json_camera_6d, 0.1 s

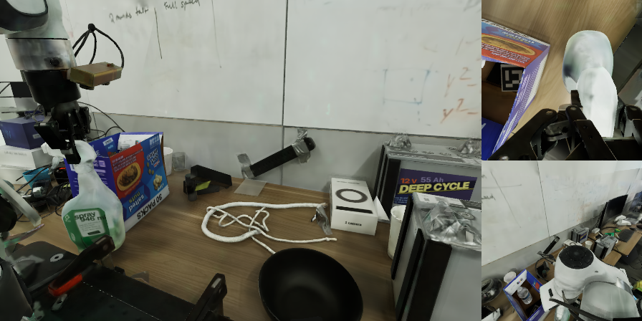R -345 -12 502, 1 90 44, 9 44 -90, 29. Camera 416, -3 -94 -34
{"arm": {"position": [-0.345, -0.012, 0.502], "rotation": [0.996, -0.044, 0.077, 0.088, 0.437, -0.895], "gripper": 0.029}}

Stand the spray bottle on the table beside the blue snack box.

{"arm": {"position": [-0.352, -0.002, 0.519], "rotation": [0.995, -0.056, 0.087, 0.103, 0.465, -0.879], "gripper": 0.000}}
